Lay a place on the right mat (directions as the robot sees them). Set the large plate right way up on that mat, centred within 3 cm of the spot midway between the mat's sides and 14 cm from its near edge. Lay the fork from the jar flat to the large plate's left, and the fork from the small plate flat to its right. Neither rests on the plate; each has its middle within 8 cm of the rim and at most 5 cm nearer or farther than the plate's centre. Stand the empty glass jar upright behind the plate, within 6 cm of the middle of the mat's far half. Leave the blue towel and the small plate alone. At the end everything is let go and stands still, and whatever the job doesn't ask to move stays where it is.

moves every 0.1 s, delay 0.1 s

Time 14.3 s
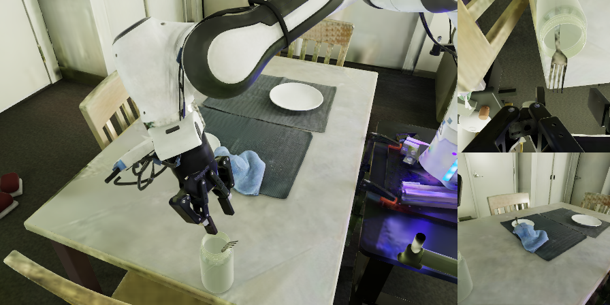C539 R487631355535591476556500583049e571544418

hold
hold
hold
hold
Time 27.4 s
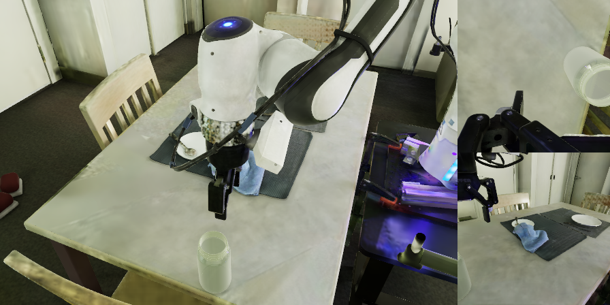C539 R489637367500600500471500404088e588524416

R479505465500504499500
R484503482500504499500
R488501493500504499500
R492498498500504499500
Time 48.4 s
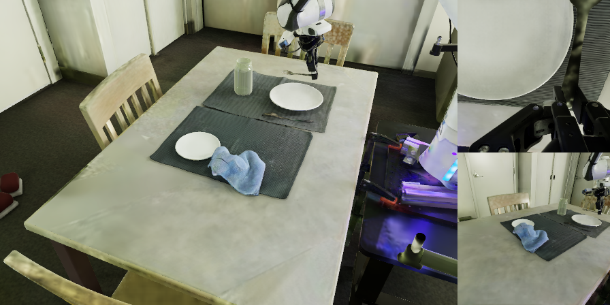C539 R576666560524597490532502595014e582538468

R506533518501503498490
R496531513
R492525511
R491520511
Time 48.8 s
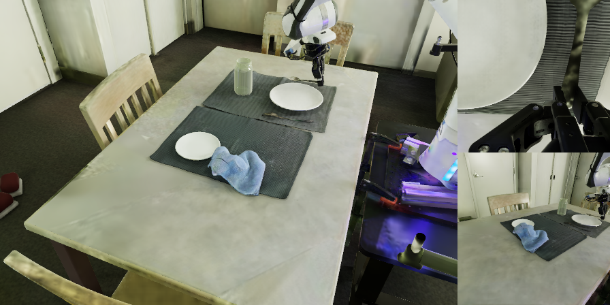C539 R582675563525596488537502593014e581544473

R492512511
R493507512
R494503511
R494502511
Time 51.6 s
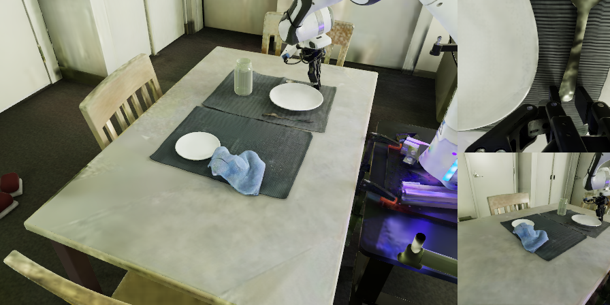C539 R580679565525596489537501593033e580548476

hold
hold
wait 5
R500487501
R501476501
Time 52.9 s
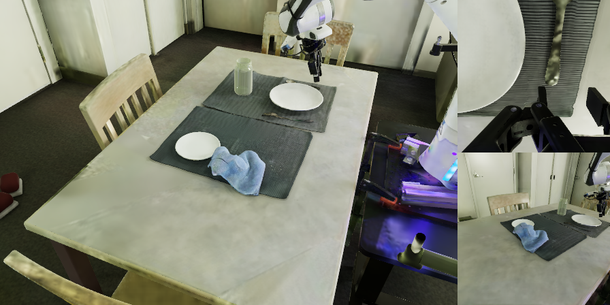C539 R579668569527596492536497593051e581543473

R501446486497501501531
R503470486497501501522
R504489487497501500512
R506498489497500499500
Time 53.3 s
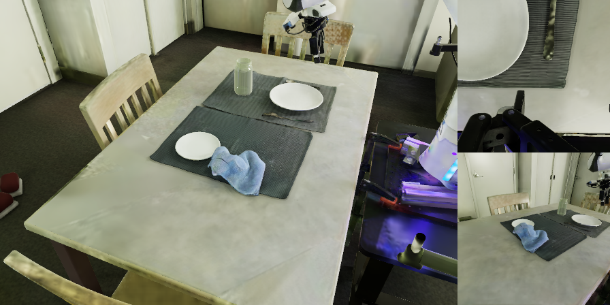C539 R578652568524597492537499593087e586534469

R505499491497500498500
R503498492
R501497494
R500497496
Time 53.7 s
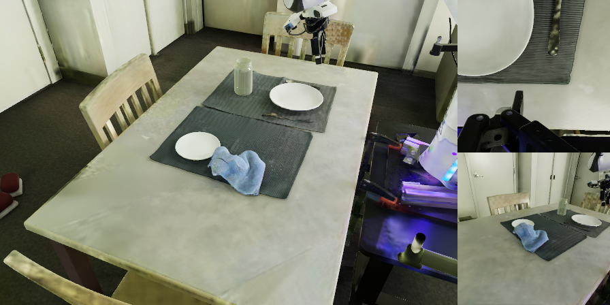C539 R580652566525596490537500593088e586534469

R500497498
R500497500
R500497500
R500498501
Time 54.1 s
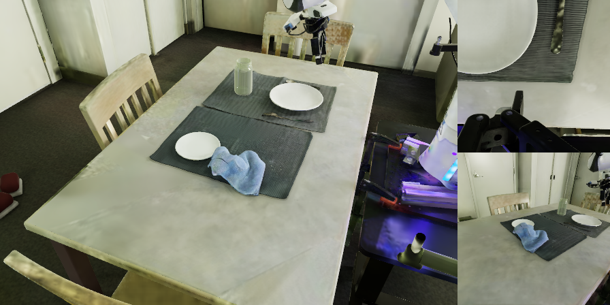C539 R580652566526596489537500593088e586533468

hold
hold
hold
hold
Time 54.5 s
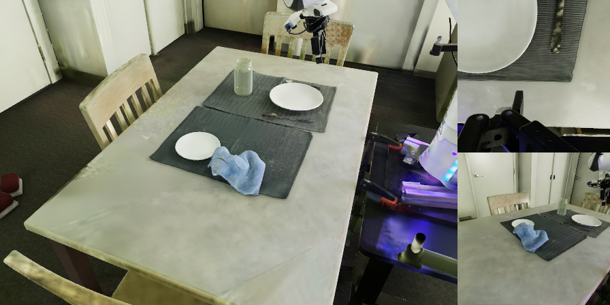C539 R580651566526596489537501593088e586533468

hold
hold
hold
hold
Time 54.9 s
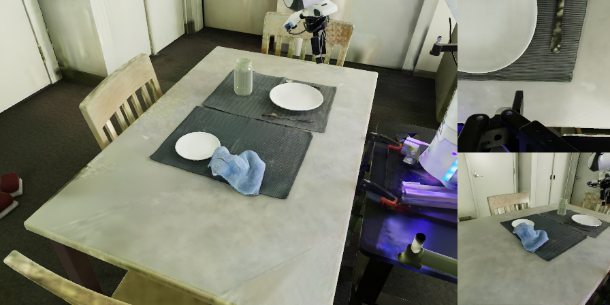C539 R580651566526596489537501593088e586533468

hold
hold
hold
hold
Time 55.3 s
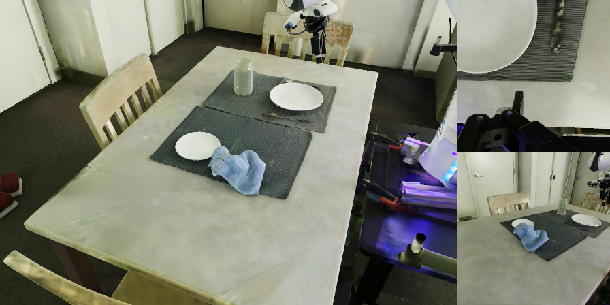C539 R580651566526596489537501593088e586533468

hold
hold
hold
hold
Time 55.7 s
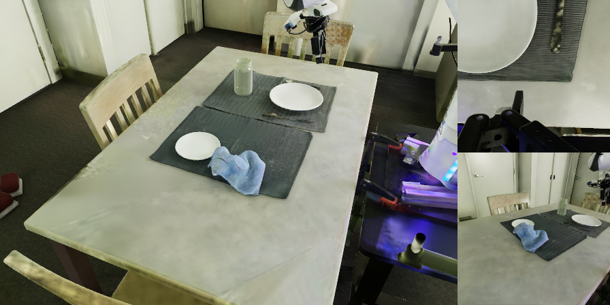C539 R580651566526596489537501593088e586533468

done
